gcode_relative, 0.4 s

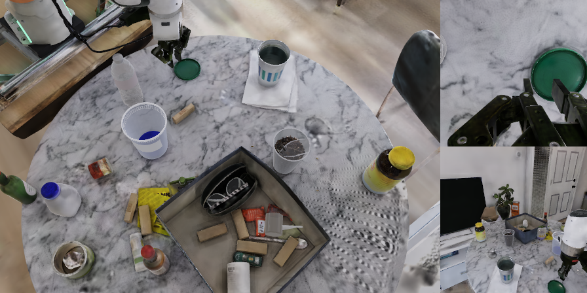R 342 180 74, -1 0 -100, 2 100 0, 30. Camera 914 -271 897, -29 34 -89, 76 65 0

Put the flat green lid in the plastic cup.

G91 G1 X-0.3 Y-0.4 Z-8.3 A0.0 B0.0 C0.0 S30.2
